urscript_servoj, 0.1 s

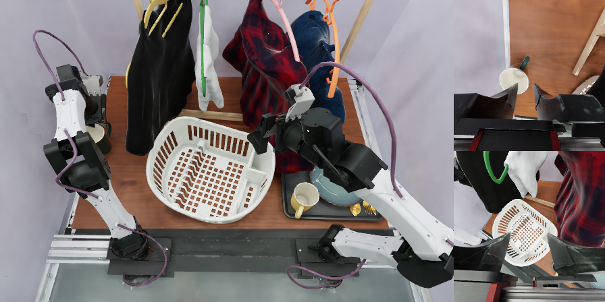R joints 47 63 78 -38 11 22, 240 -72 364, 75 54 -39, 46 -84 -28, 87. L joints 24 111 101 -55 4 17, 401 478 156, 40 10 -91, 12 -99 -6, 36. Camera -151 30 965, 48 0 -88, 1 -100 1
servoj([0.8255, 1.0967, 1.3610, -0.6653, 0.1862, 0.3917]) # right
rq_move(0) # right
servoj([0.4250, 1.9404, 1.7551, -0.9565, 0.0752, 0.2949]) # left
rq_move(149) # left

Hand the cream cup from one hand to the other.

servoj([0.4018, 2.0144, 1.8791, -1.0857, 0.0190, 0.2648]) # left
rq_move(148) # left
